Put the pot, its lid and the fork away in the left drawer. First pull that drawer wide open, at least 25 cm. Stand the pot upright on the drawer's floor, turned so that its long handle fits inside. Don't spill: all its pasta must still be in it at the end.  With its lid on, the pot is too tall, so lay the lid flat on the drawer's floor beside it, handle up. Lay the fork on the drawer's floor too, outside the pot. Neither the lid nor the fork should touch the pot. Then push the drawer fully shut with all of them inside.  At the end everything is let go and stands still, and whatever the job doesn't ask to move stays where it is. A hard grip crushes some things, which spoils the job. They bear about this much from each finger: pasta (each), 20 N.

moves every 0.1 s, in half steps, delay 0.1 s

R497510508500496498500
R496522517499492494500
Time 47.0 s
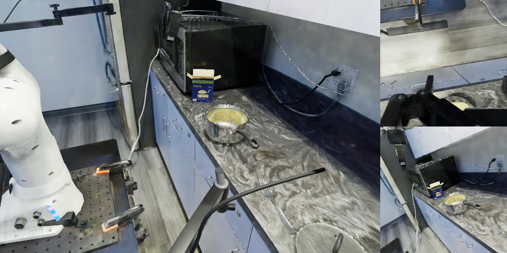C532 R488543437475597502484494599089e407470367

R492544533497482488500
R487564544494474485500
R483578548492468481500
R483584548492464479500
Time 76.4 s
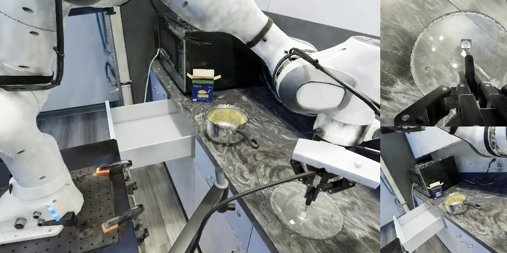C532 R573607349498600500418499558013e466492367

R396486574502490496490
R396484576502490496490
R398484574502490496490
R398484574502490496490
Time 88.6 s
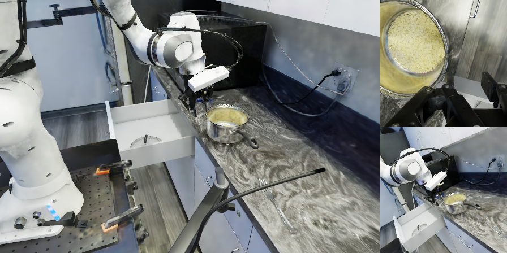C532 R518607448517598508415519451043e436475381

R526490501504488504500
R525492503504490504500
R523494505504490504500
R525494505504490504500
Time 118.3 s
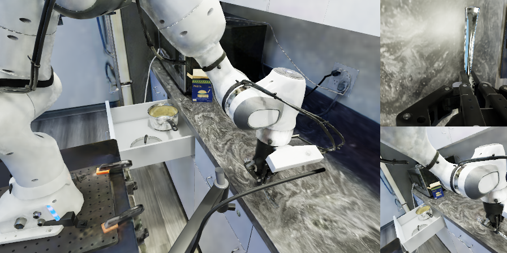C532 R556630383499600502403500475008e467492361

R428490571496506498493
R430490570496506498493
R432490570496506498493
R432490570496506498493
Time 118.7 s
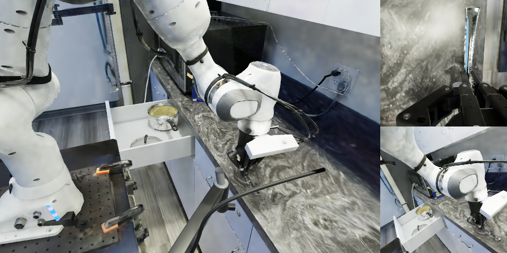C532 R546630394499600502403499475008e463488366

R434490570496506498493
R434492570496508498493
R436492570496508496493
R438492570496506496493
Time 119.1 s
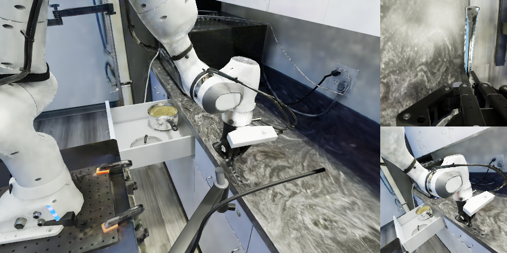C532 R537631406498600502403499476008e459486370

R438492572496506496493
R438490572496506496493
R440490569496506496493
R440490569496504496493
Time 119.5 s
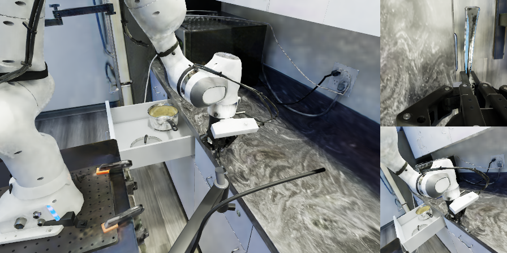C532 R527631417498600502403498477008e456484374

R440492569496504496493
R441492569496504496493
R442494571495506494493
R442494571495506494493
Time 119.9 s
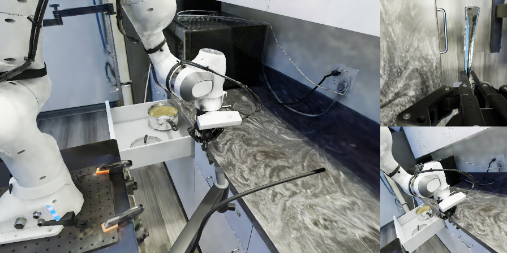C532 R517631428497600502403498477008e454483378

R444494571495504494493
R444492571495504494493
R446492571497504494493
R446494571497504494493
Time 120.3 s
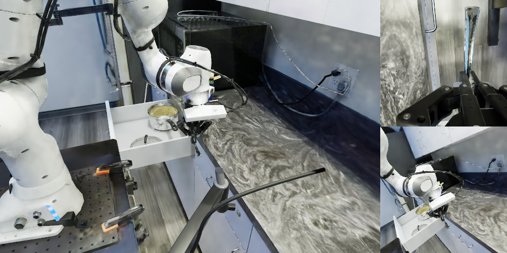C532 R508632440497600502403497478008e452483382

R446494571495504494493
R446496571495504494493
R446496573495504494493
R446498575497504494493
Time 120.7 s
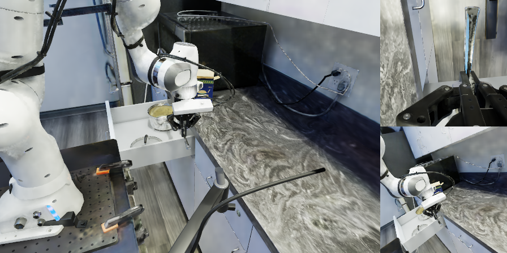C532 R498632451497600501402498478008e449483386

R446500575497504494493
R448502576497504494493
R451504580497504494493
R451506584498504496493
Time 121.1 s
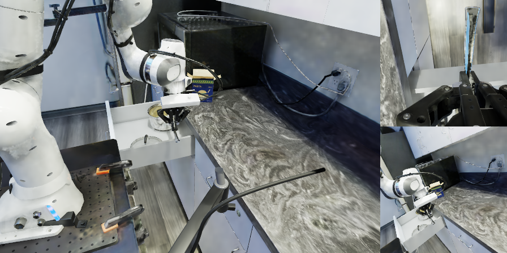C532 R488631460498600501402498479008e447483390

R452508588
R452512588
R452514588
R452514588496504496493
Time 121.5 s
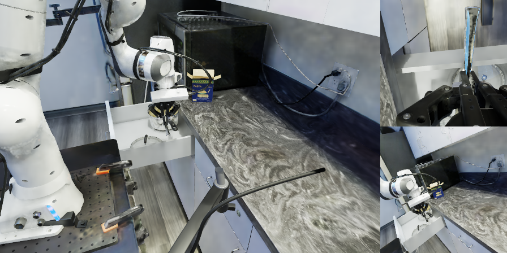C532 R479631472499600502402499479008e446484395

R452514588494504497493
R451514586494504497493
R453514586494504497493
R453516586494504497493
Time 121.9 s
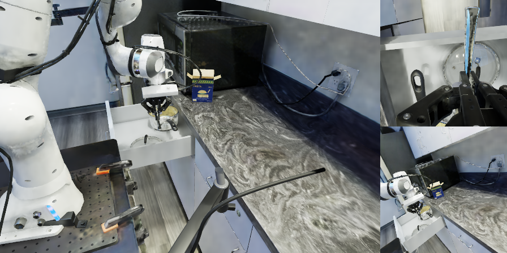C532 R469632483498600502402499479008e445487401

R453516586494504497493
R453518586494504497493
R453518586494504497493
R453518586496504496493
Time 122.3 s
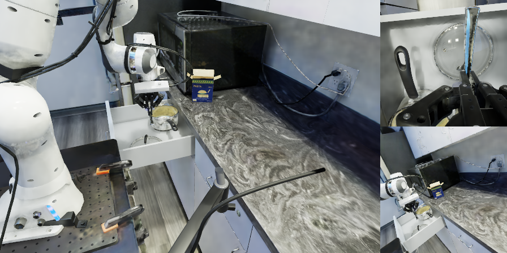C532 R460633495498600502402498479008e444490407

R453518586495504494493
R453520586493506495493
R453520586493506495493
R456522588493506495493
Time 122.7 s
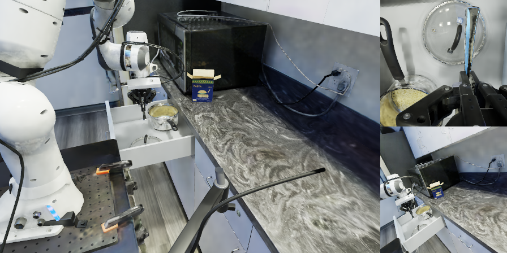C532 R450633506497600502402498479008e443494414

R456528588495504494493
R457534585495504493493
R459538583493506493493
R461548581493506493493
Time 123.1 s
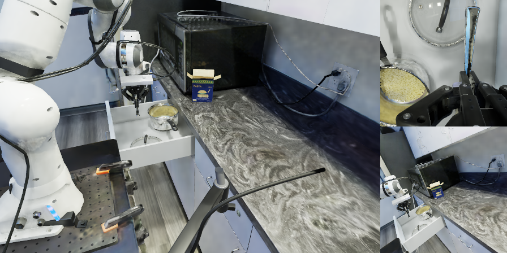C532 R441635517496600502402497479008e441500421

R463556579493506491493
R468572572495506491493
R474584567495506491493
R480596555495504491493
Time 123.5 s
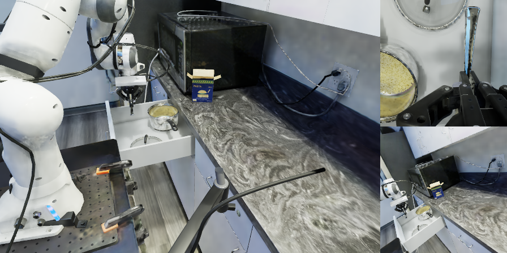C532 R432642526496600502402496480008e439508428

R487604548495504491493
R496610537495504491493
R501614530497506490493
R505616526499506490493
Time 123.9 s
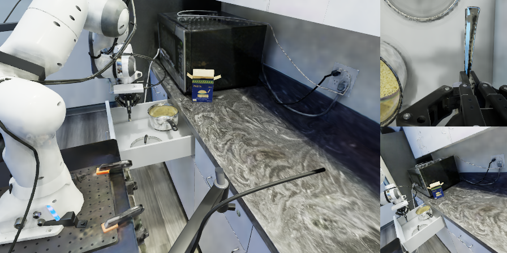C532 R428655530495600500402496480008e437519435

R505614524499504490493
R506588521499504490493
R506580521501504490493
R508572521501504490493
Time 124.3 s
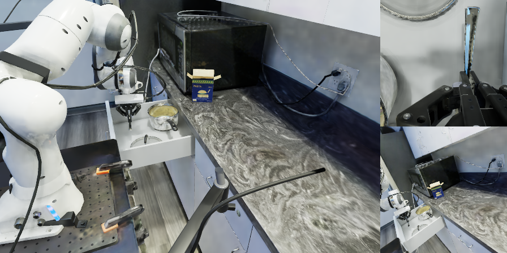C532 R427667531495600500402495480008e437528439

R510568519501504488493
R510558515501504488493
R510554515501504488493
R510550513501504490493
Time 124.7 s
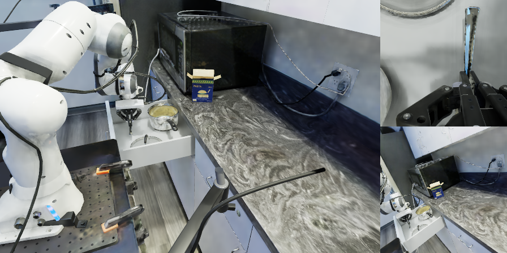C532 R427674532495600500402495481008e436534441

R509546511499504490493
R511542511499502490493
R511540509499502488493
R511538509499502488493
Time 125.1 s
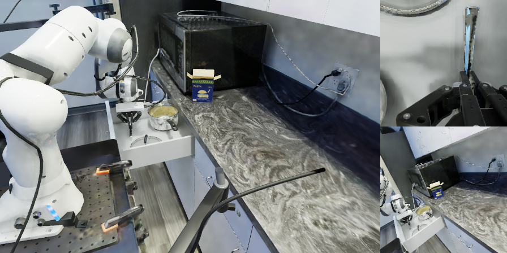C532 R426678532495600500402495481008e436537442

R511540507499502488493
R511538507499502488493
R513532505499502488493
R513526505501502490493
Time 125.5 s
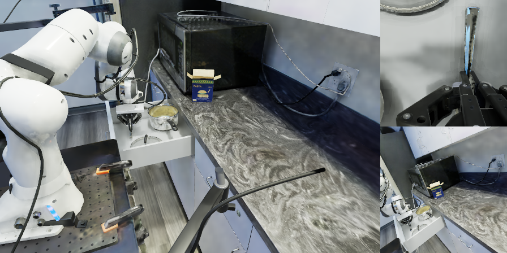C532 R426680533495600500402495481008e435539443

R513522505501502490493
R513520505499502490493
R512520503499502490493
R510518503499502490493
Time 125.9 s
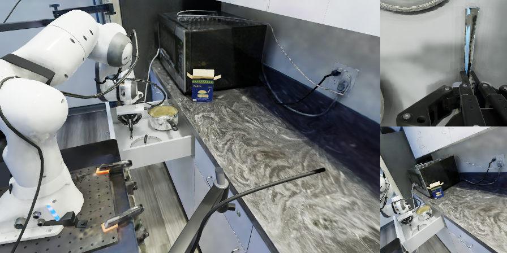C532 R427681533497600500402497481008e435541443

R506514501499502494493
R502508502
hold
hold
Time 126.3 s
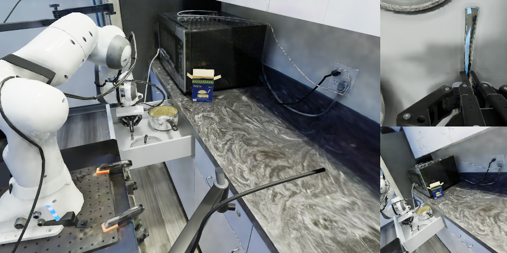C532 R428683534500600500402500481008e434542443

R502496498
R502498496
R500498496
R500498496
R500498496
R500498496
R500498496
R500498496
hold
R500496498498500500517
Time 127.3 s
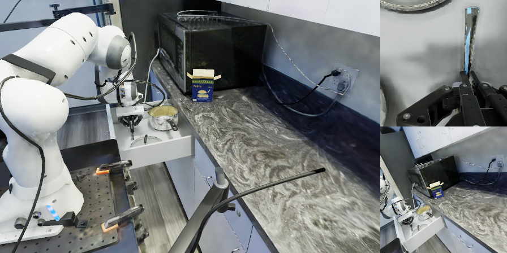C532 R428683534500600500402500482008e434542443

R500496498500500500517
R500480498500500500516
R498462500500500500507
R498420498
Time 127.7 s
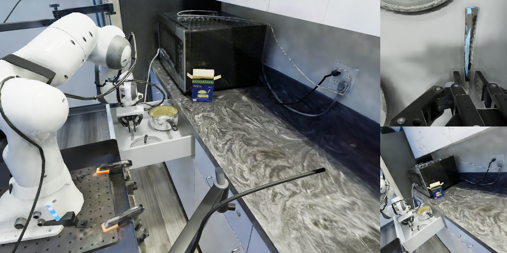C532 R428683534500600500402500482025e434541443

R497384494
R497350478500500496500
R500332464499498492500
R503328439500496484500
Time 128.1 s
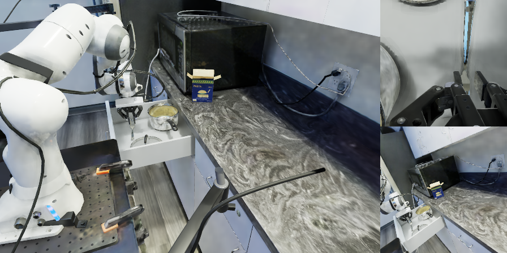C532 R429666537502600502402503481025e433530440

R505330419499496476500
R503380425500496480500
R505396423500496480500
R508408427501496478500
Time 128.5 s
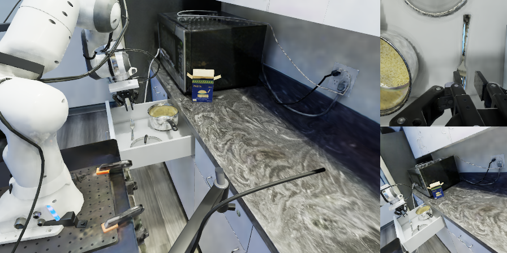C532 R429645531511599503403512479025e431511434

R510434443500498482500
R503456457501498488500
R501476472501500494500
R502490482
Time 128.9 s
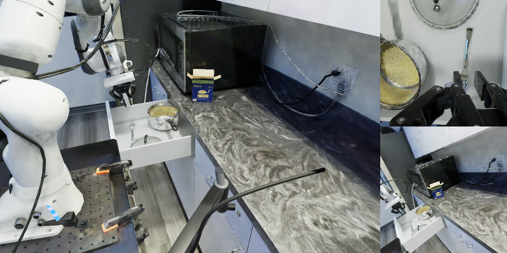C532 R430637525518598503404518478025e428503429

R501494490
R499496494
R496494498
R496494500
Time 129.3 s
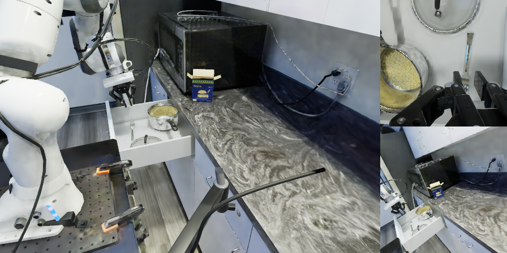C532 R431637523519598503404519478025e427502428

R496494502
hold
hold
hold
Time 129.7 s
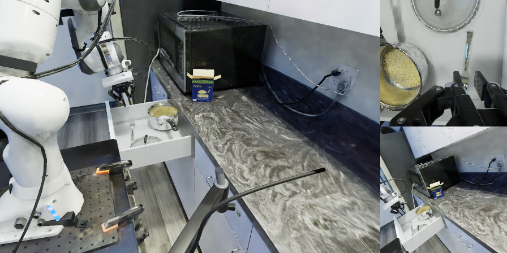C532 R430636523519598504404520478025e426501427

hold
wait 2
R487502493502498496500
R476502487503496490500
R454502471504496479491
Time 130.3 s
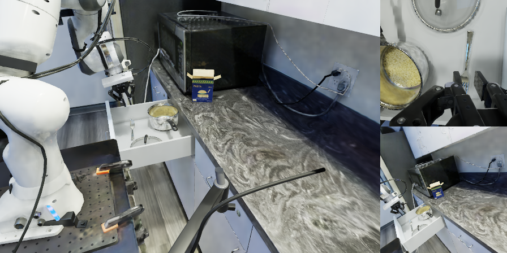C532 R430637523521598505405521478025e424500427

R437498459505494473491
R424494450506494467488
R419490447508492465495
R423488444510494465489
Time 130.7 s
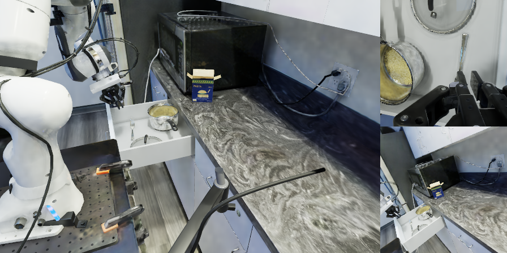C532 R418638518534593510410536475010e415498427

R431488443510494463494
R435488443508494461492
R437488445508494461500
R438500449508496461500
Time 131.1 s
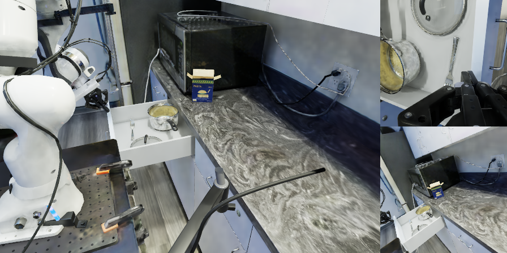C532 R406638509550585516419552473001e403496425

R440510453510496461500
R452534463508496467500
R463560474507496471500
R484586488504498479500
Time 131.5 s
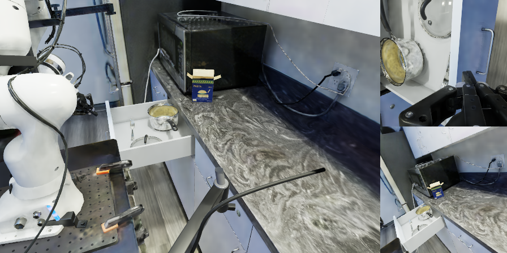C532 R395640501562575522430566474001e393498424

R502602502502500484500
R512610517501500490500
R517612524499502492500
R528598533
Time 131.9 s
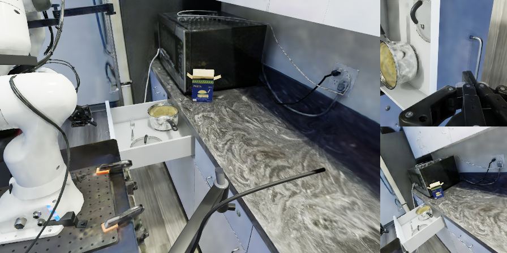C532 R397653498566572523433570474001e389506429

R539584538
R543560539
R545540537
R542526533
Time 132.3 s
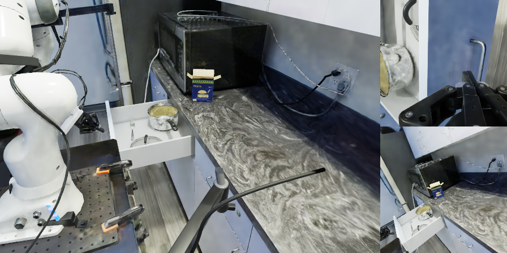C532 R403661502568570522435571474001e389513434

R542520531
R556518532
R571520536
R589516540
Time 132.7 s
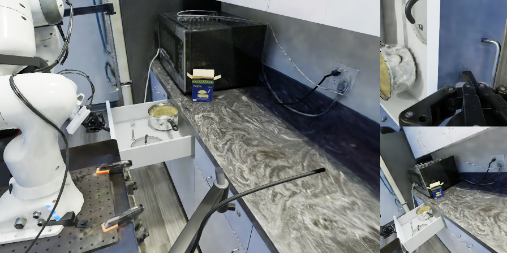C532 R409662505566571523433570475001e392514435

R608516544
R618516547
R620516547
R620516547496498496500
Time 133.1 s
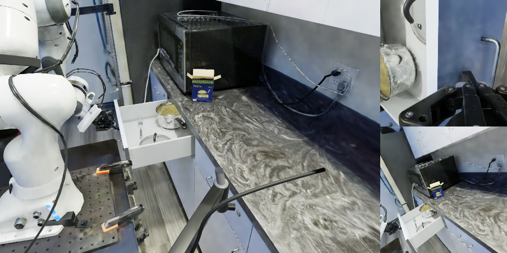C532 R422662509566572523432570476001e397514437

R616516545495498494500
R612516544493498495500
R610516544493496495500
R608518546494496497500
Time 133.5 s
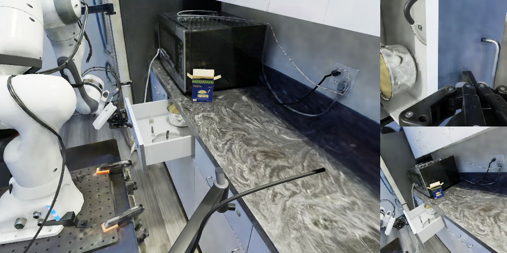C532 R437662514566571523433570477001e404516438

R608518546496496496500
R610518546496496496500
R612518546496496496500
R612518546494496497500
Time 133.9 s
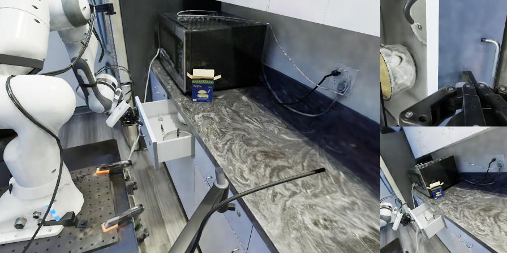C532 R450662518566572523432570477001e410518440

R612518548493498495500
R614518547495498494500
R614518547495498494500
R616520547496496496500
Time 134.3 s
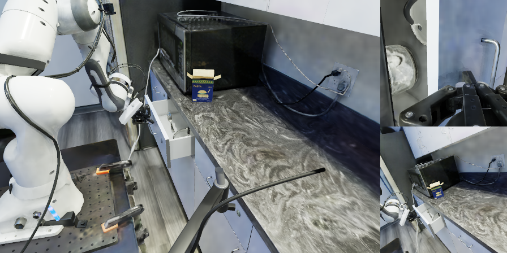C532 R464662523566572523432570477001e416521441

R616520547496496496500
R612520546496496496500
R599520541495496494500
R585520537495496494500
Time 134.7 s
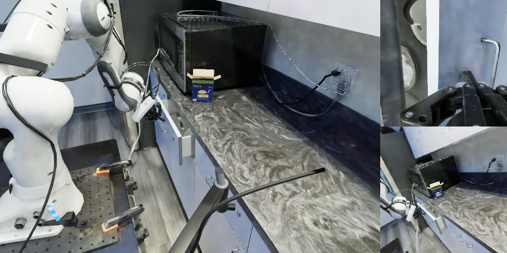C532 R477662527566572523433570476001e423525442

R570520534496496496500
R560520531496496498500
R543522525
R539522524
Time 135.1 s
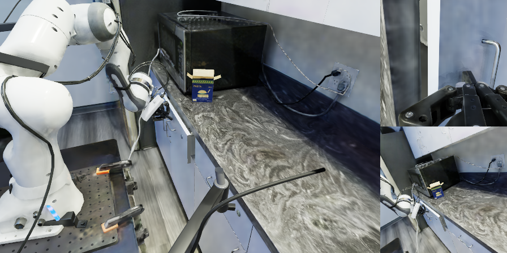C532 R485662530567571523433571476001e427528442

R537522524
R529522521
R530520519
R530520519
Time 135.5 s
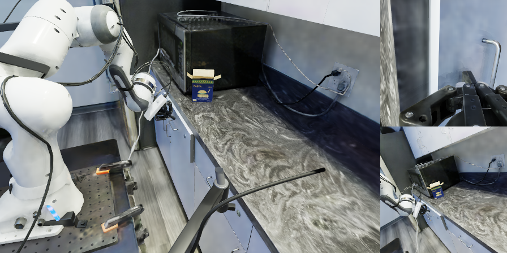C532 R488662531567571524434571475001e429529442

R526520517
R528520517
R530520519
R534520518
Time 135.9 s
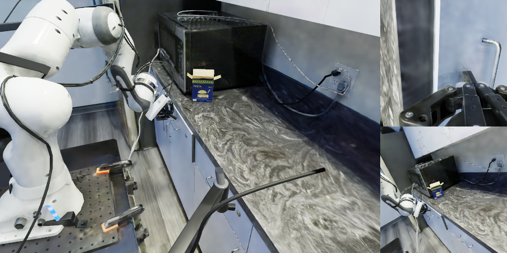C532 R490662532567570524434571475001e430530442

R537520520
R532520518
R526520515
R520520514
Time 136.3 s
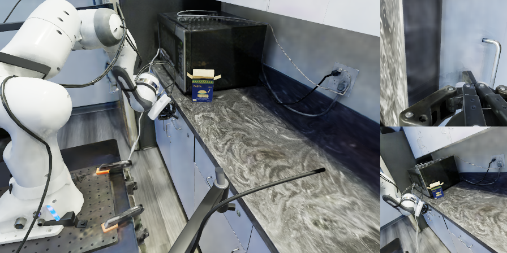C532 R492662533567570524434571475001e431531442

R516520512
R513520511
R513520511
R513518511
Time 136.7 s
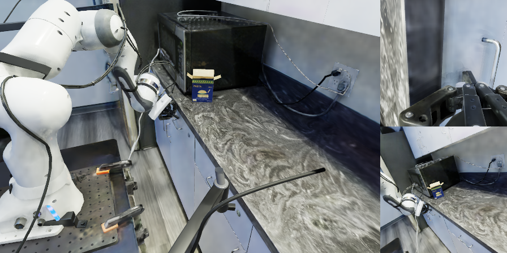C532 R493663533567571523434571475001e431533442

R513514509
R513506505
R512498503
R514494500
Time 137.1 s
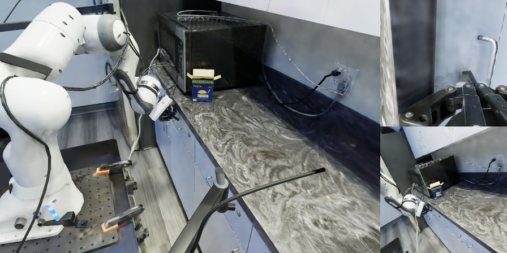C532 R493665534565572523433569474001e432535443

R514492500
R514492500
R514492500
R514492500
R514492500
R514492500
R514492500
R510488499500502496514
R508486499
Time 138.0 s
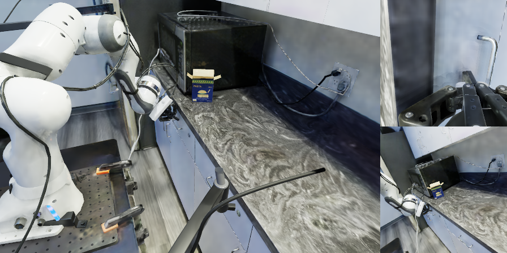C532 R492666534565572523433569474003e432535443

R489470491499502494525
R474448487499502494515
R453430479501502494539
R439412473501502492531
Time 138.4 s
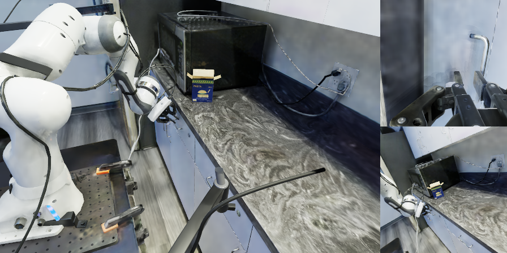C532 R490665534565573523433569473028e431533443

R419404461501502494540
R404408449500502496537
R394416438500502498528
R392422432500504500518
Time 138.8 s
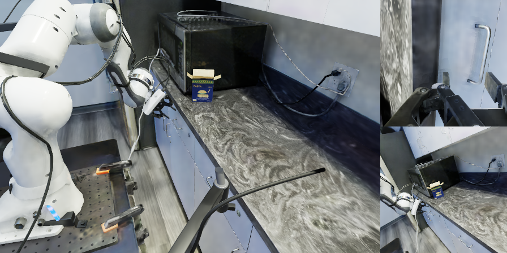C532 R482655534567571523435571473062e427525441

R416442437500504500509
R439458443
R460474450
R471484455
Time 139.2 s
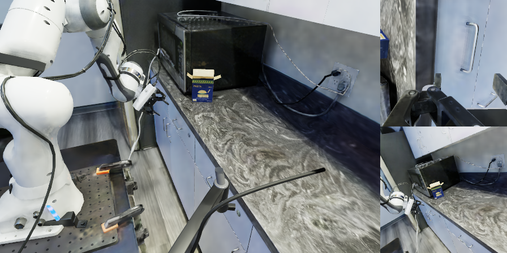C532 R475649531567570523435571472071e423518439

R471486461
R472486465
R472486469
R478492470
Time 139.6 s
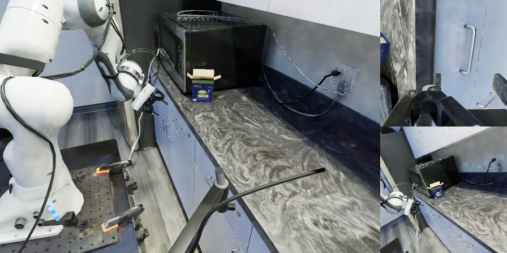C532 R473647530567571523434571475071e422515438

R487502471
R496510478
R503512488
R506508497
